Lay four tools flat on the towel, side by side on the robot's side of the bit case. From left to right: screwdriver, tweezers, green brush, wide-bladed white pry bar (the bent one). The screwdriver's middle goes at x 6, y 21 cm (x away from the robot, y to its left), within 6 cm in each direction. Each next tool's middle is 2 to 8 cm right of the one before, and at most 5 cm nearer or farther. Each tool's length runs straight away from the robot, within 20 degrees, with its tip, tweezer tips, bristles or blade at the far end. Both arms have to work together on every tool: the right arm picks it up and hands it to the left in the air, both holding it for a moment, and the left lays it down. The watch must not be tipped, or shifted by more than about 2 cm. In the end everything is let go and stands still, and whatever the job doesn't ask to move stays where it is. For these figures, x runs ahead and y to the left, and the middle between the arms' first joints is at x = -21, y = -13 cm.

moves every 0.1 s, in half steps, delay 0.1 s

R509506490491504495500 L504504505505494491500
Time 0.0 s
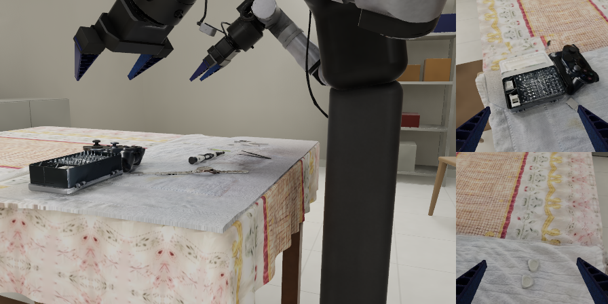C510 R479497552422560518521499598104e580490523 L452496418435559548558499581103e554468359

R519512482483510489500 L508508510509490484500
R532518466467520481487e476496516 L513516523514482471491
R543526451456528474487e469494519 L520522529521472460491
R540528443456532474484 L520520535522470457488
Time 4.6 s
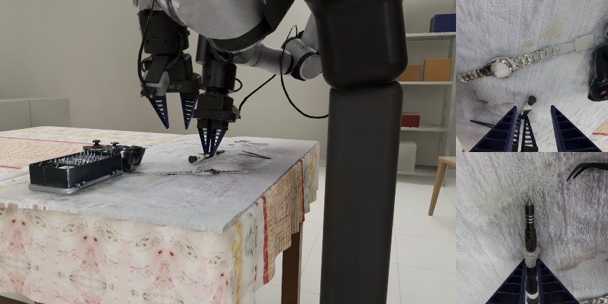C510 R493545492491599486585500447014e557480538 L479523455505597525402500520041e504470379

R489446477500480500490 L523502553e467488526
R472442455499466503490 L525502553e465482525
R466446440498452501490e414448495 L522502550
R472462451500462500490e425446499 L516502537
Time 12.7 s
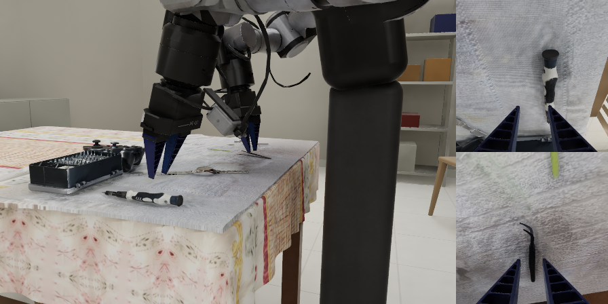C510 R521545501514599490560500580027e549462558 L477536409477597511457500410035e543465356

R502512499 L514474580500522500500e462536534
R499506498500498500474 L516474584502522499500
R500504500500498500474 L512474581500522500500
R500502500500500500487 L512476581500522500500
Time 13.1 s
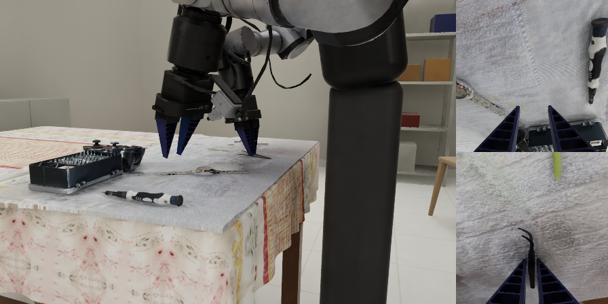C510 R521547501514598490559500581010e550463557 L480531425480597514443500418035e535471362

R500502500500500500494 L515476582500522500500
R499490498500500500494 L514480580500522500495
R497476499500500500494 L515486582501522502495
R473458485500510500494 L514490580501522502500e440508545
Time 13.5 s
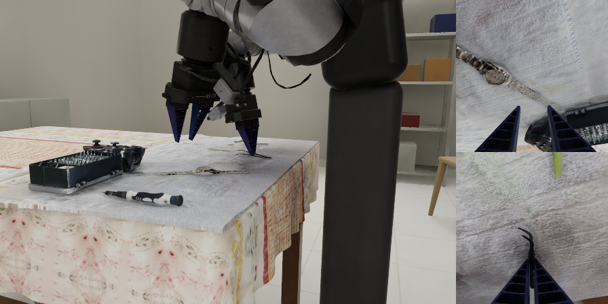C510 R521546501514598490559500581007e549462556 L484527442483597517431500428032e524476371

R450450470501518502495 L516492580500522500500e438502546
R414454446499528503494 L513492577500524500500
R395462434501536502495 L515492578500522500500
R387466430500540500495 L517492575501520502500
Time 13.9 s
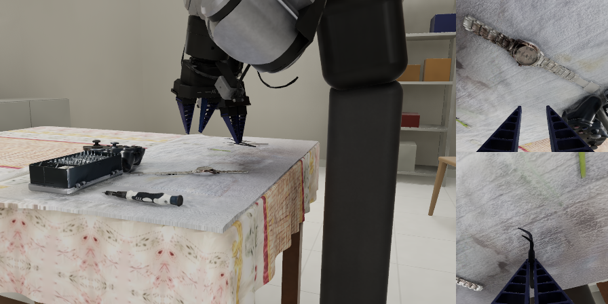C510 R509537493512599488572500570007e541460551 L487525458486597520420500440031e513478382

R389468432500540500495 L515492576501522502500e450492554
R416476451500530500495 L510496554500516500500e450482537
R442484467500520500495 L501496536501510502500
R471494488500510500495 L501498514
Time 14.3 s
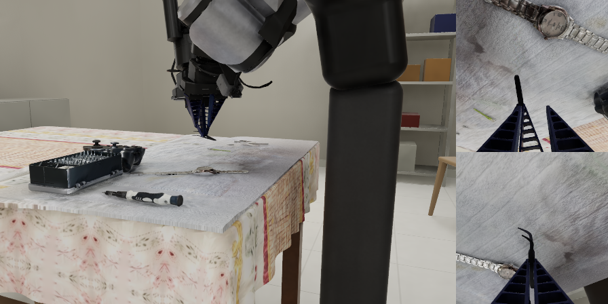C510 R490531480509599485586500550007e530458537 L490524472488597523413500451031e506478392

R490496495 L500498506
hold
hold
L496506501
L497514503
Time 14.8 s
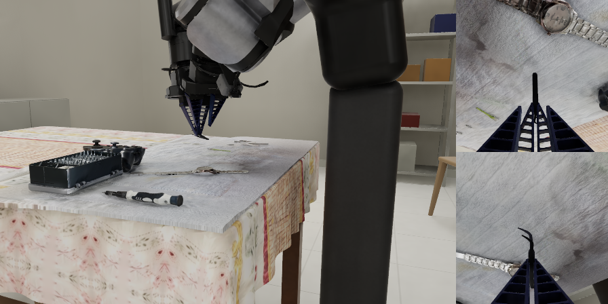C510 R487531479508598485588500548007e528457535 L490524473488597523412500452031e505477393

L496526506
L498536505e489490494
L499530503e484486493
L496520500
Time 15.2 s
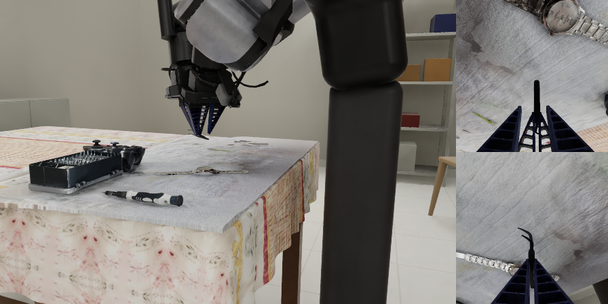C510 R487531479508598485588500548007e528457535 L490529474488596523412501452031e504477392

L496510501498500501469
L497504499498500501469
L497500499500500500483
L500500500500500500494
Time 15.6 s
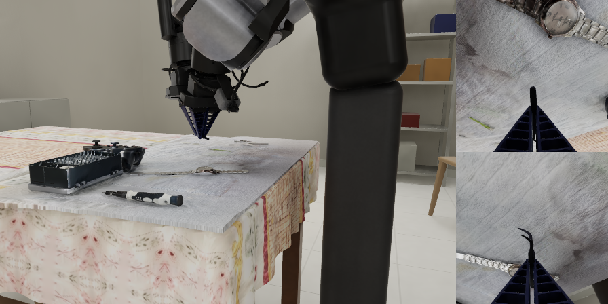C510 R487531479508599485588500548007e528457535 L489531474487597522412500452007e503476392

L500500500500500500494
L502500499500500500494
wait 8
R500500500500500500520
R500500500500500500520
R500500500500500500514
hold
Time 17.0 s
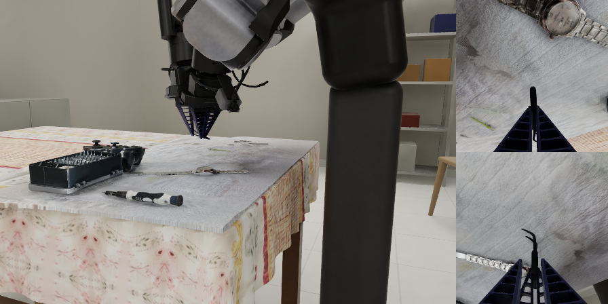C510 R487531479508599485588501548024e528457535 L490531474487597523412500452007e504476392

hold
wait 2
R501490504
R502482506
R506480526500490500500 L492502480500492500494
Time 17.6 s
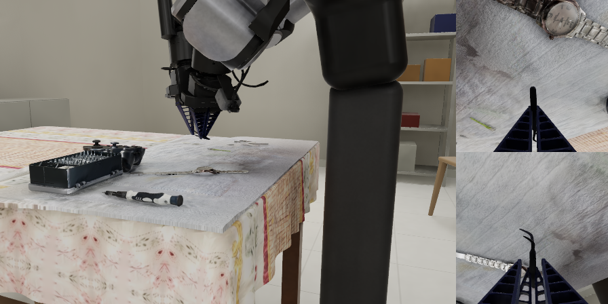C510 R487530480508599485588500548025e528457536 L490531474487597523412500452007e504476391

R510484548500480500500 L487504456499486498494e504488460
R519504576502472499500 L481510413499474498494e522482425
R528520592502464499500 L476514385499464498494
R534530603502462499500 L474518368497458499494
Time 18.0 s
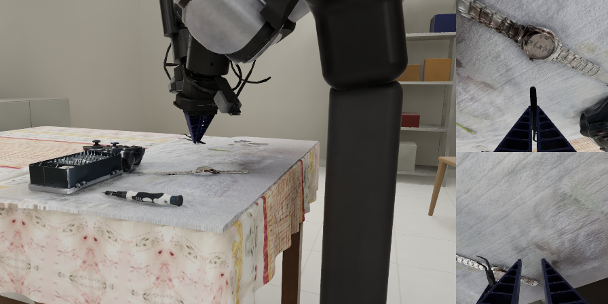C510 R490528492510599487578500562025e531455543 L486533461485597520420500440007e507473381

R536530602500460500500 L472516367498456501494
R534530598499460498500 L473516366501458502494e581464410
R533530596499462498500 L473516365501458502494e587462421
R524524572499474498500 L476524374500462500494
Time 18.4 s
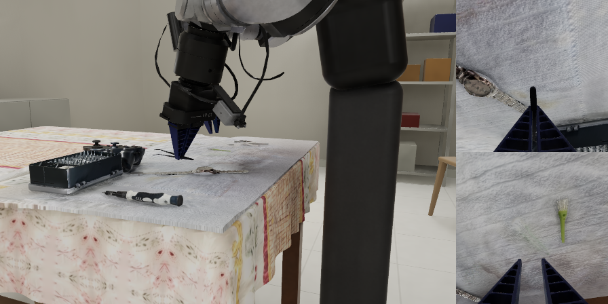C510 R496534514513599491556500583025e537454553 L480536434479597514443500418007e520466362

R519518548499484498500 L477528387500468500494
R508508520499492498500 L486538420500480500494
R505504507 L491542450500490500494e536504494
R503502497 L498530477e523512504
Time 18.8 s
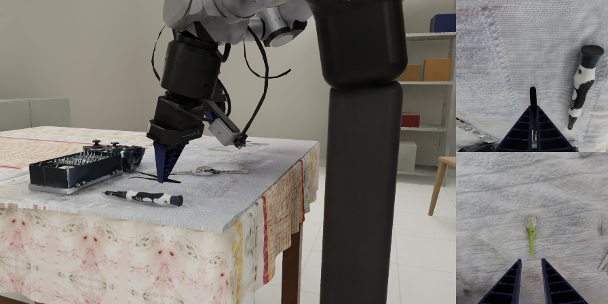C510 R499537523515599492547500588025e540453557 L476543415476597511459500409007e531460353

R502500495 L499518492
R503500497 L498506501500500500517
L501502502500502500517
L503502501500502500513
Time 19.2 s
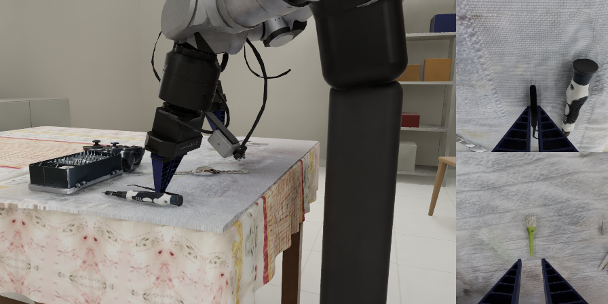C510 R499537523516598492547500588025e540453557 L476546413476597510461500408015e534461354

L503502501
hold
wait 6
R500508500 L502488499
R500516500 L502476499
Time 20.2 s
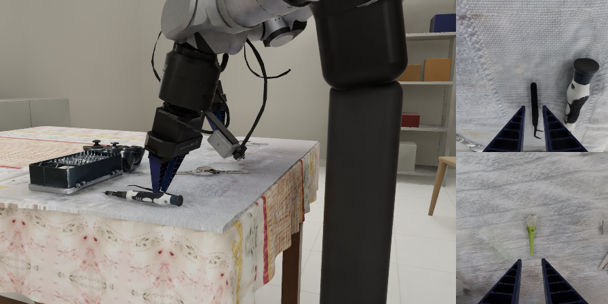C510 R499537522516598492547500588025e540454556 L476546413476597511460500408022e534461353

R502532499 L502460510500504500500
R503542501 L503450518500508500500
R503540501500502500500 L503456540500518500500
R501532502 L504468554498526501500e469516519
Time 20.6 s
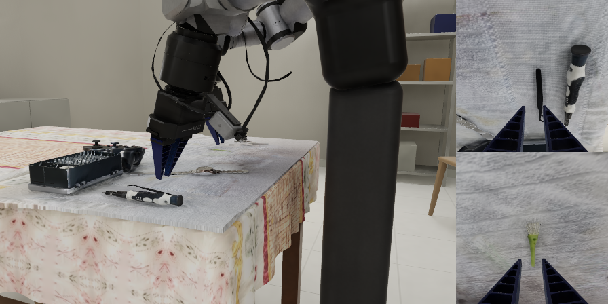C510 R500543522516598492547500589025e540456555 L477538415478597511456500410023e531459352

R501520502 L510474563499528498500e467524526
R501512502 L513474566501528497500
R499506503501502502476 L510476563500530500500
R499504503501502502476 L512476564500530500500
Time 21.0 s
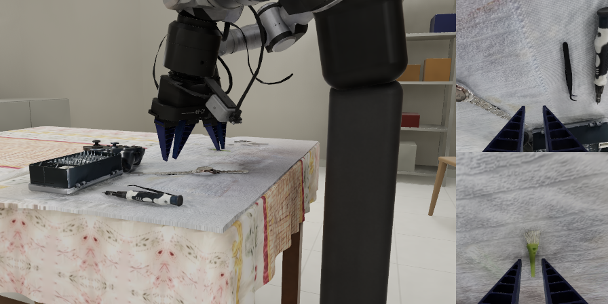C510 R500547522516598492547500588019e541457554 L479533427481597514439500421023e524462357

R500502500500500500488 L512476564499528498500
L510476565500530500500
R500490500 L510478563502530499500
R499478498 L511482562502528499500e467520541
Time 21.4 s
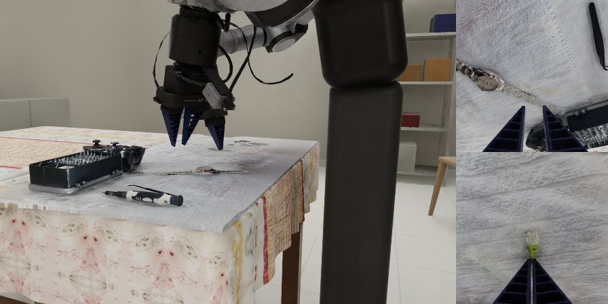C510 R500547522516598492547500588004e541457554 L481529439485597517424500435023e515465364

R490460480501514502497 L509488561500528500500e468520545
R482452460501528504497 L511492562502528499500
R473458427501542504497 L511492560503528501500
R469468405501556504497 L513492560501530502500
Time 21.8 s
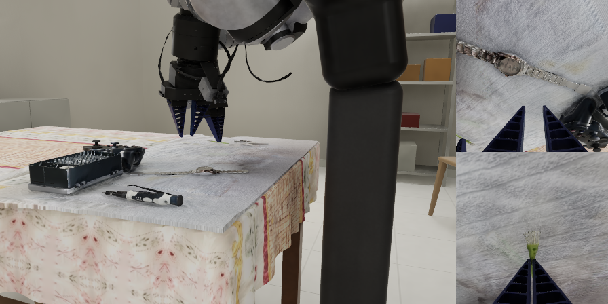C510 R498540516514599491561499579004e540456554 L484526452489597521412501452023e508469373

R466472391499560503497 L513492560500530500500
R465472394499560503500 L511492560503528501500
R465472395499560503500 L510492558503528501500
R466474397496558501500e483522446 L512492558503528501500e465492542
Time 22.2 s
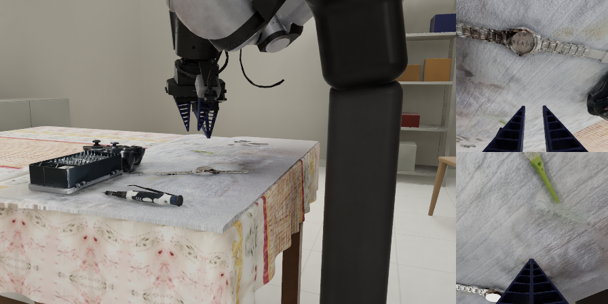C510 R492534494508599486590499543000e536459547 L486525464493597523404500472023e502470381

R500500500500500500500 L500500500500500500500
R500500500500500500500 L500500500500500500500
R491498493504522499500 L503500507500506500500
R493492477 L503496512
